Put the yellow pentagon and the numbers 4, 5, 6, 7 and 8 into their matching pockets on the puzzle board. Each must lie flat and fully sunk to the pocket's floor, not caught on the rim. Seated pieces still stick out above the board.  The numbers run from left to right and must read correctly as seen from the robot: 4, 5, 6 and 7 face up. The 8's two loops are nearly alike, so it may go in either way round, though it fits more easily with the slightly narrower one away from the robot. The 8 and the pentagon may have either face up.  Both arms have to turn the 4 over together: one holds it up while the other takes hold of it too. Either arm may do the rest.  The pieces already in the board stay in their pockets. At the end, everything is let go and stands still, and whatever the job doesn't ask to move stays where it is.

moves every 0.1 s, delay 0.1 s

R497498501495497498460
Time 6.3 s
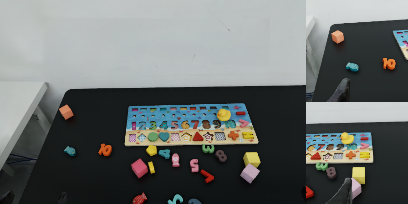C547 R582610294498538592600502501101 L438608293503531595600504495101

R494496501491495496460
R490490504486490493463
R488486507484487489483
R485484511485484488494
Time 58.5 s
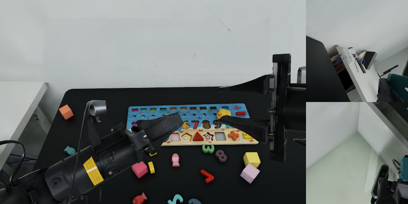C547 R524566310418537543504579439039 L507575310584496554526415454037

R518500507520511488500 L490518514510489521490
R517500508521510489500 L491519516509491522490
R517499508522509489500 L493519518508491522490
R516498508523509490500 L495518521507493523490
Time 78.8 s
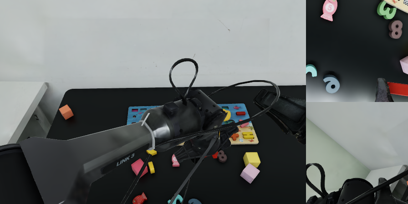C547 R539565315423491563536576555039 L528620320524594526587467536040

R490500490499495500500 L496460494487487483490
R490500492499495500500 L496459494487487482490
R491501493499496500500 L495459493487488481490
R491500493500496500500 L495460493488489481490
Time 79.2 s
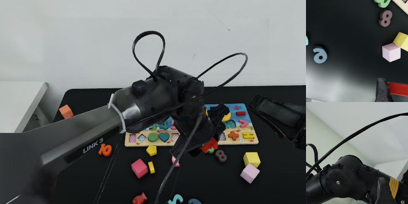C547 R536565312419491559533576556039 L527609319537591517573460555040

R491500494500496500500 L494462491488490480490
R491500495500496500500 L494462491489491480490
R491500496500497500500 L494462491489493479490
R491500496500497500500 L495461492490493478490
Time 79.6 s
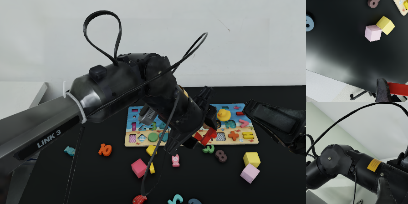C547 R533565310417491554530576558039 L524598317553584512556454569040

R492500500 L495461491491494477490
R492501504499499500500 L495461491492494477490
R492500507 L496461492494495476490
R491498508499499500500 L496460494495495475490
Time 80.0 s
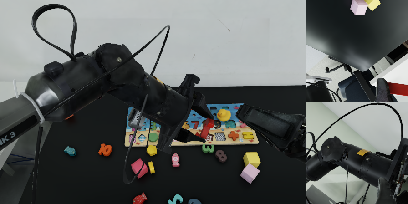C547 R530565308415491552528575559039 L522588314570570509538452579040

R491497507 L496460495496495475490
R492497507 L497462496497495477490
R494497505 L498469497499497482490
R496497505 L499473498500497484490
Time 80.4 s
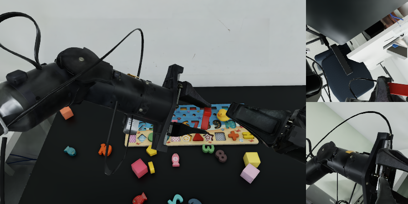C547 R526566310414493550528576558039 L521578313585552510521450584040

R496497505500500501500 L499476499501498486490
R496497505 L498477499501498487490
R497498505 L498479499501498488490
R497497504 L498480499501498489490
